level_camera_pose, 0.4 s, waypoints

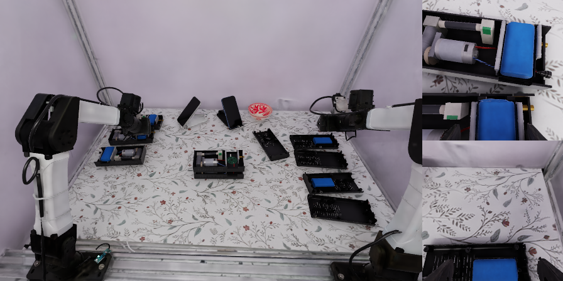R 469 536 689, 1 64 77, 100 -1 -1, 81. L -316 592 735, -6 75 66, 100 0 9, 63. Camera 643, -1 67 74, 100 1 0
R617634422501564577600499499081 L421648434494575566600500509063

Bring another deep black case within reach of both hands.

R617634422501564577600499499080 L421650434494575566600500509063
